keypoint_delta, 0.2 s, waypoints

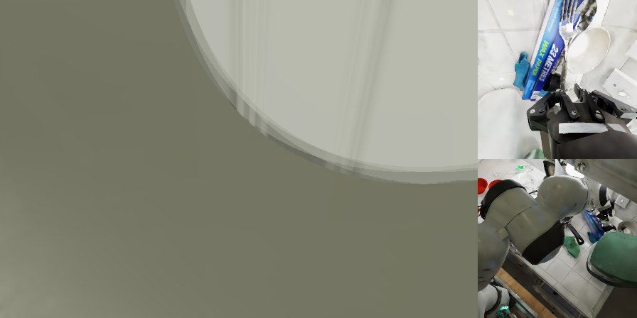R -1102 847 2033, -4 88 48, -90 -24 37, 26. Camera 964, 0 54 84, 100 0 0

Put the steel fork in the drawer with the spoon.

R502500497507502491507506493
